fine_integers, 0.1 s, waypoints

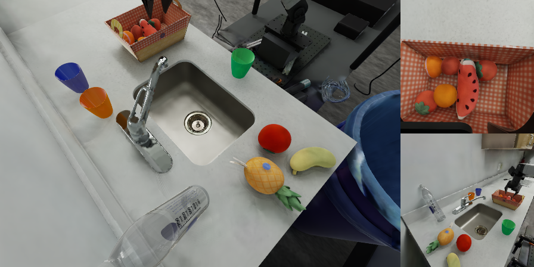R 420 -302 129, 17 -39 -90, -99 -8 -15, 64. Camera 757 289 515, -30 -33 -89, -74 67 0
41958,-30219,12913,21034,-20075,5966,6432

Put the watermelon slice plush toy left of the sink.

42448,-30608,11585,19540,-20568,6194,6410
